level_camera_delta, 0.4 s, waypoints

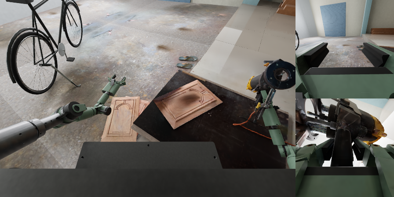R 698 601 508, -7 -36 93, 38 85 36, 41. L -227 703 785, 34 0 94, 94 0 -34, 75. Base. Camera 868, 0 79 62, 100 0 0

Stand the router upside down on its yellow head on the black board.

R496521485493495508459 L500500500
